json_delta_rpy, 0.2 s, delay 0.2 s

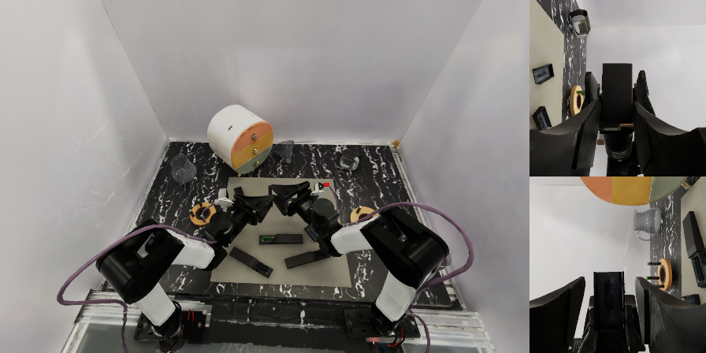R 364 -13 175, 82 57 -1, -1 -1 -100, 56. L 329 15 177, 82 -57 0, -1 -1 100, 33. Camera -81 8 817, 62 2 -78, -1 -100 -3

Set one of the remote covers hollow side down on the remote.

{"right": {"position": {"x": -6.7, "y": -14.1, "z": -0.9}, "rotation": {"roll": -0.4, "pitch": -0.6, "yaw": 0.7}}, "left": {"position": {"x": -1.6, "y": 4.8, "z": 0.0}, "rotation": {"roll": 0.6, "pitch": -1.0, "yaw": -1.2}, "grip": 0.20}}
